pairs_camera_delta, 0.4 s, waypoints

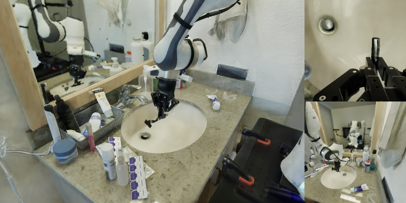R 42 57 838, -12 92 37, 75 32 -57, 15. Camera 504, 0 -86 -50

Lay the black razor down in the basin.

position x=+13 y=+89 z=+52 rotation rx=-0.9 ry=-5.0 rz=-2.0 grip=-15
